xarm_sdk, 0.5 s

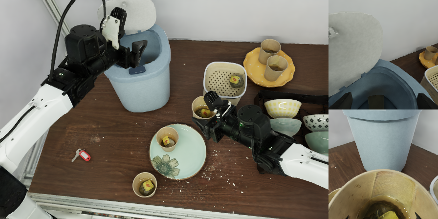R 344 -46 175, 60 72 -35, 76 -64 -2, 64. L 504 156 320, 82 -49 -30, -51 -86 0, 80. Camera -2 7 862, 46 8 -89, 4 -100 -7
right.set_servo_cartesian([344.5, -46.4, 174.6, -176.5, -69.5, 46.6])
right.set_gripper_position(581)
left.set_servo_cartesian([504.2, 156.0, 320.2, 179.4, -72.3, -30.2])
left.set_gripper_position(723)

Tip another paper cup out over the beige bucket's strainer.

right.set_servo_cartesian([370.4, -62.2, 210.1, -179.4, -71.4, 47.5])
right.set_gripper_position(558)
left.set_gripper_position(729)
